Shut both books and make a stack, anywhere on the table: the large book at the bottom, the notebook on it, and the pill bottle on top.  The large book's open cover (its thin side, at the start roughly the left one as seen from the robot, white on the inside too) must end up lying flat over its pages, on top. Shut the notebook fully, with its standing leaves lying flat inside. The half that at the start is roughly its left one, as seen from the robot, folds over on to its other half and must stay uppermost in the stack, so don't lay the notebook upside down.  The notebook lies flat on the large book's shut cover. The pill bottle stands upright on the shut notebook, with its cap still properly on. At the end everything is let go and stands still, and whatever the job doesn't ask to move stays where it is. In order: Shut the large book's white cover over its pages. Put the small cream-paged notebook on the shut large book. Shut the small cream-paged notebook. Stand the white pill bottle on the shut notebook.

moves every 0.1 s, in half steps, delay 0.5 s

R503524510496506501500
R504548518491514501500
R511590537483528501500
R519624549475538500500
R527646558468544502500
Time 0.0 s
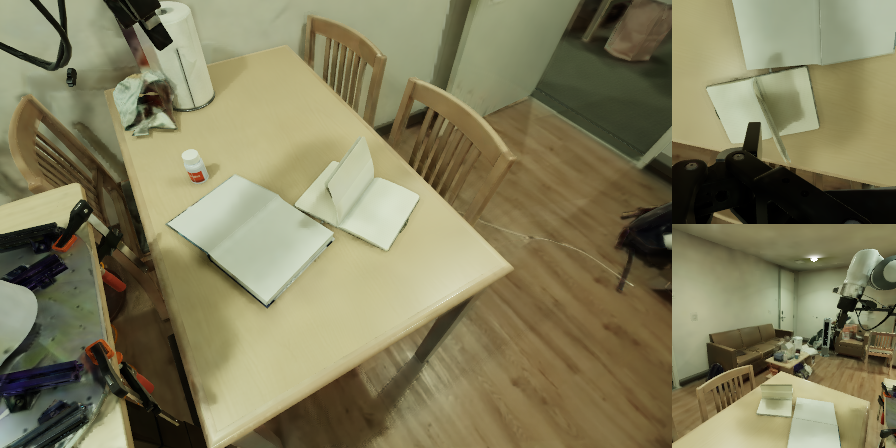C552 R441552365519597514429504570088e341468277

R531656565467546504500
R536656575469548504500
R537654582469548504500
R537656589471550505500
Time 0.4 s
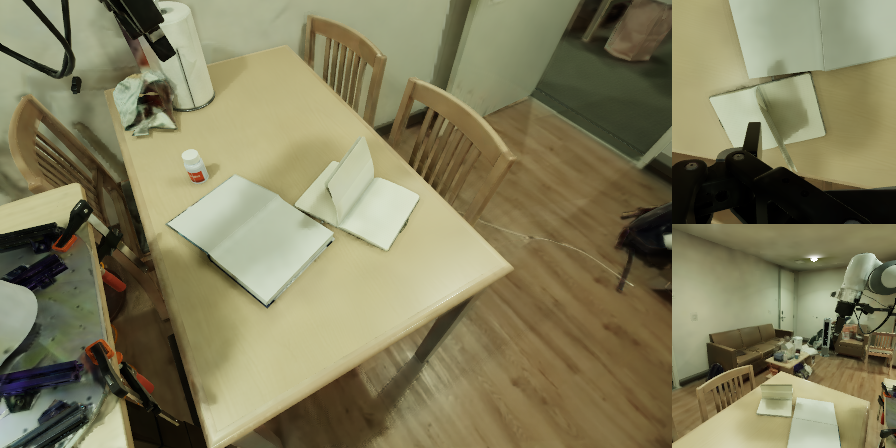C552 R440559368520598509435506575088e344465282

R536658588470552507500
R534658587468554508500
R536660586468554508500
R534660587466554506500
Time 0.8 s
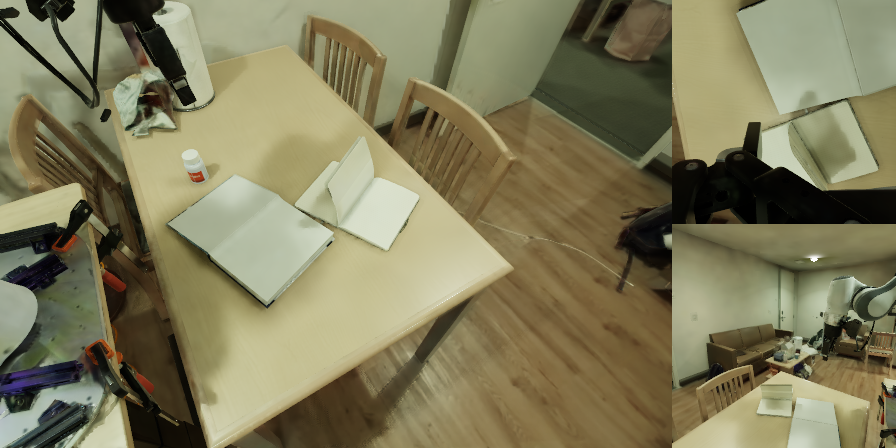C552 R441581374520597488453521586088e361461302

R534662586463552502500
R533662583461552502500
R534662581462550500500
R532662579465548499500
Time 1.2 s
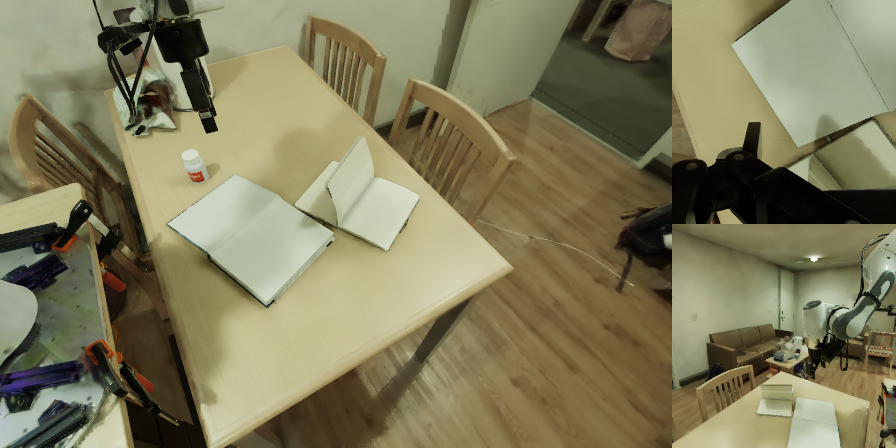C552 R444605385511594468476534591088e394469324

R529664575466546499500
R524654567470542502500
R519642563474538502500
R516612552478530501500
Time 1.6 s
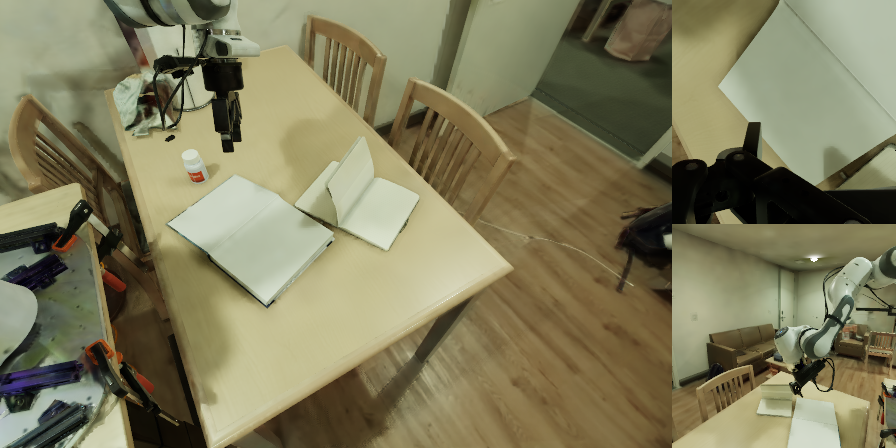C552 R447628396498588452498548588088e413491343

R512582544485524501500
R510546533490516499500
R506518525494512500500
R504500518496508499500
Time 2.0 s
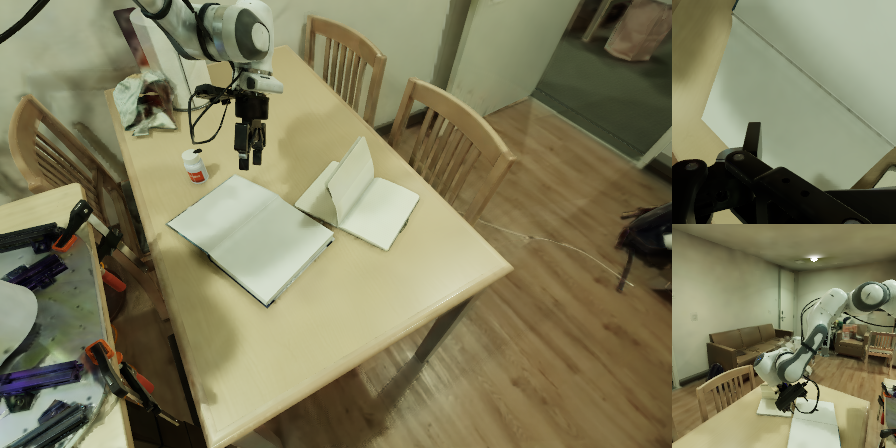C552 R450651403488580441514561578088e420519358

R502492513496506499500
R499490508
R496492505
R497496503
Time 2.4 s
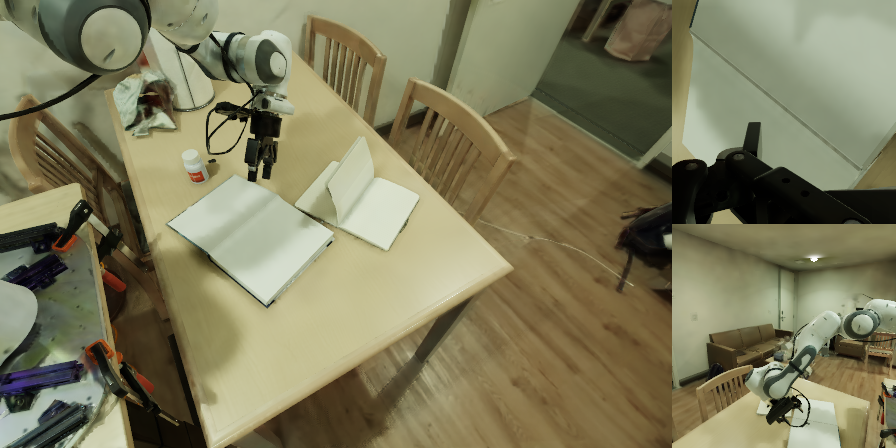C552 R451662407483576438519565574088e419539363

hold
hold
hold
hold
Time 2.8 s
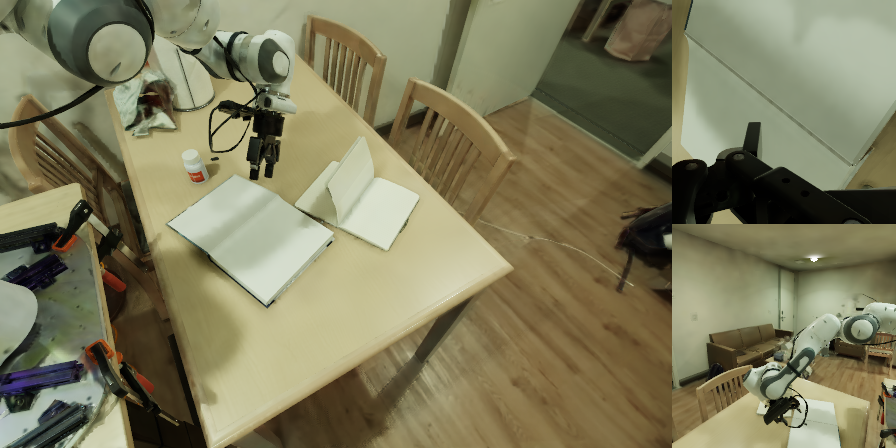C552 R451661408482576438521565573088e418542364

hold
hold
hold
R503518499
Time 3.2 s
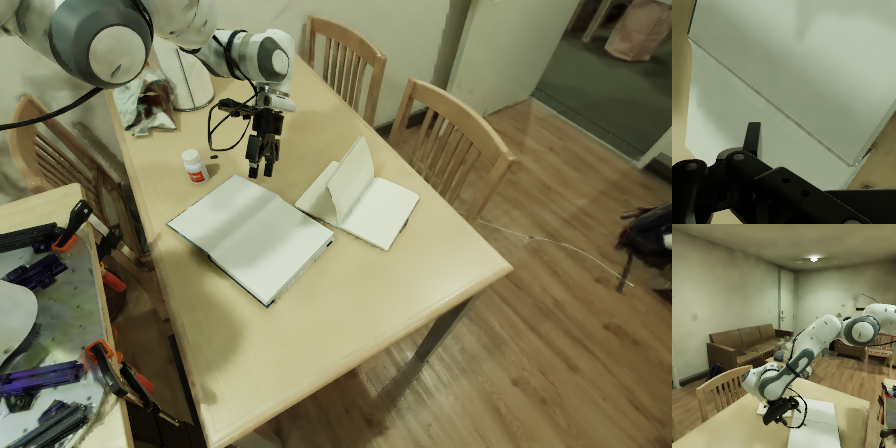C552 R451661409482575437522566572088e417544364

R508538496502500501500
R509554492
R510564489
R506554481499498502500
R504542476497498503500
R501526477494496504500
R499512477492496504500
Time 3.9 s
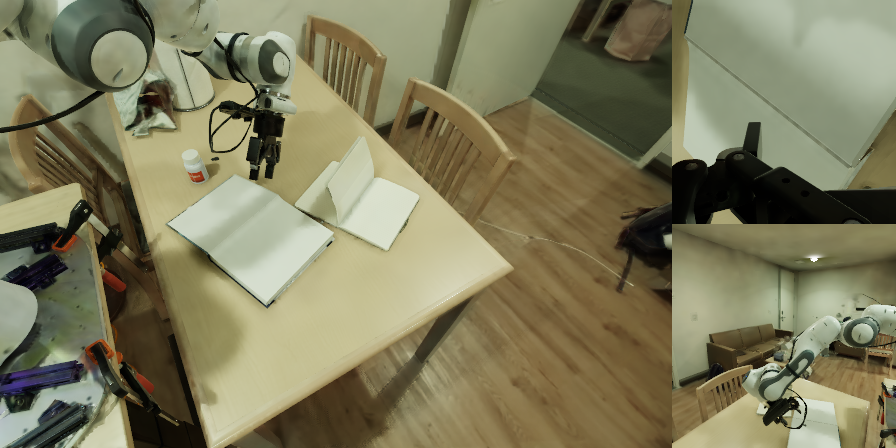C552 R451663408481575437522566572088e417545364

R496504480492496506500
R496502480492496506500
R498490489494492506500
R499478491492486506500
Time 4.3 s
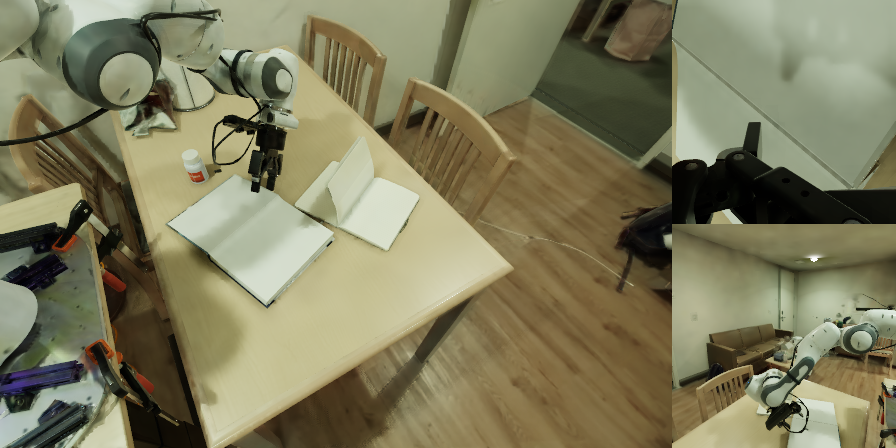C552 R452671403480573435523568569088e417551364

R500458494489476507500
R502442494485466508500
R499432502486454516500
R499428510490446522500
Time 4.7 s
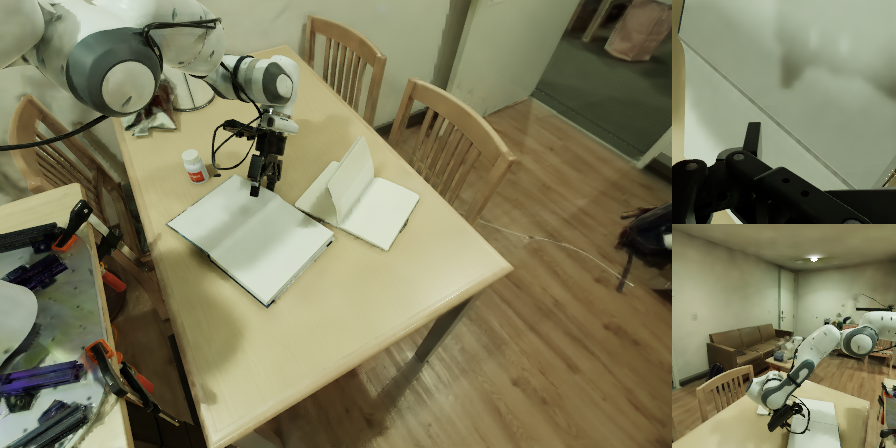C552 R451671401480570432523571567088e416553364

R495424521495442532494
R494422525498438537494
R492406529500434542488
R488394530501430547493
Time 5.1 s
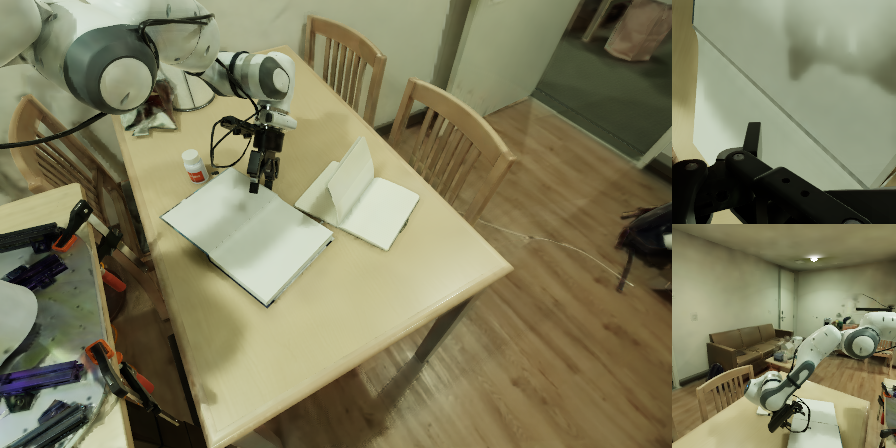C552 R451667401484568428516574566088e414553365

R493374527502426549485
R497358520502424551492
R504374495514430541486
R504404476518446529493
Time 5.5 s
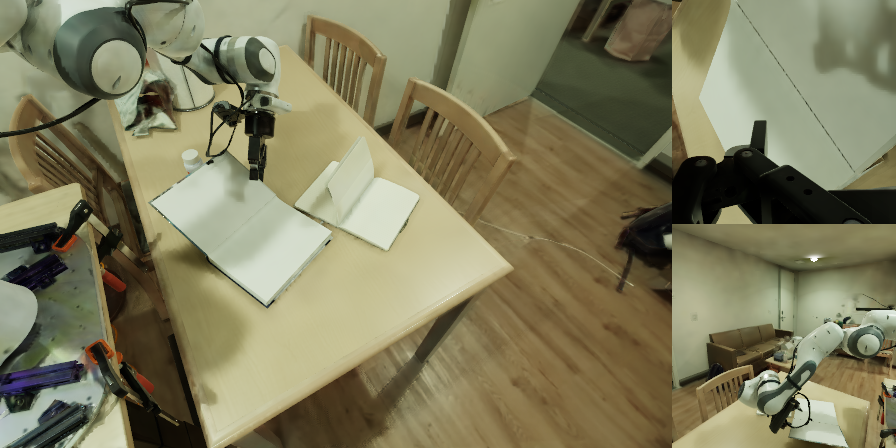C552 R449658407495565424485574565081e410548369

R507422449531450525494
R505444442528462518500
R511452417542462520500
R515456400556462521500
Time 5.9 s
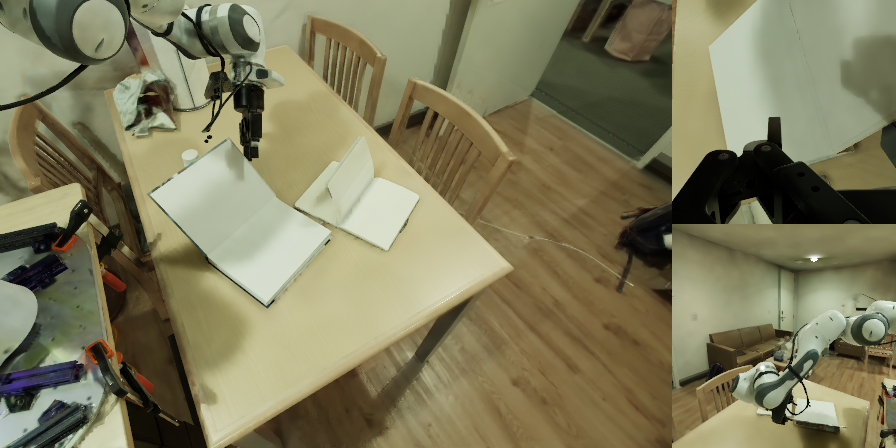C552 R447645414502567426453566559065e409537369

R528462381570464524500e516294322
R533460353576468526500e509312305
R521480326574474529500
R504502320575480534500
